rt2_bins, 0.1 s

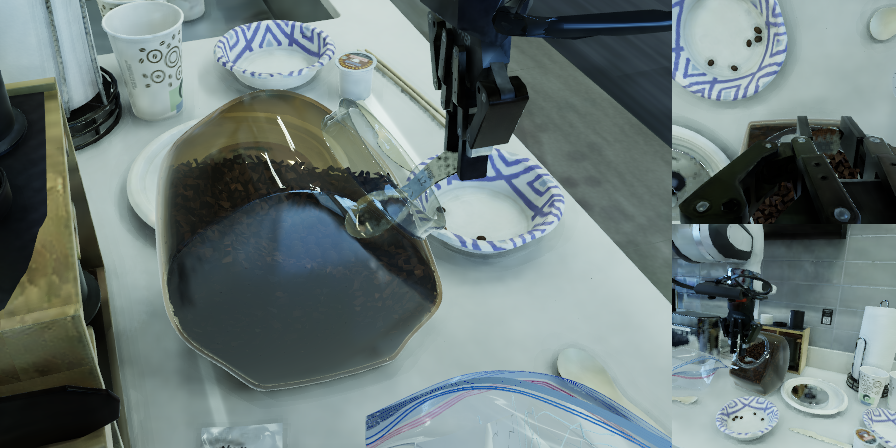R 524 117 161, -4 1 -100, -26 97 2, 29. Camera 590 610 503, 5 -76 -65, -100 -7 0

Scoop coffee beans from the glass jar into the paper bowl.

0 131 129 126 128 127 128 254
